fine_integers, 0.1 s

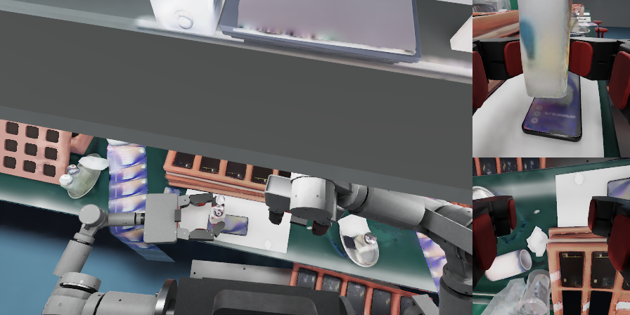R 275 -129 288, -2 -13 -99, 21 97 -14, 106. L 318 105 86, 14 -98 -13, -99 -14 -5, 16. Camera 79 54 1171, 41 2 -91, 9 -100 2
27477,-12901,28818,-3288,-31067,2140,10600,31775,10464,8637,13955,-12739,12777,1562

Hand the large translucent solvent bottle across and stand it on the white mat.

27478,-12902,28808,-3291,-31065,2141,10598,31923,11790,8159,14086,-12651,12866,654
